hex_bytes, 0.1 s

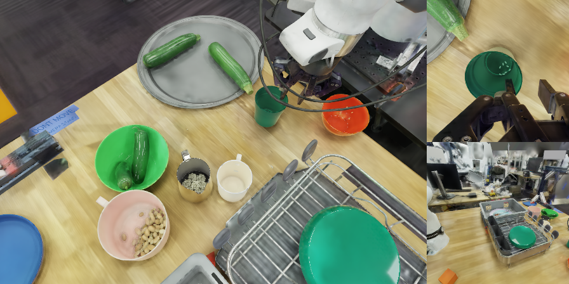R 174 517 370, -10 99 3, 96 10 -25, 35. Camera 626, 0 90 44, 100 0 0

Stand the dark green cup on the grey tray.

80D80681B80080080099A
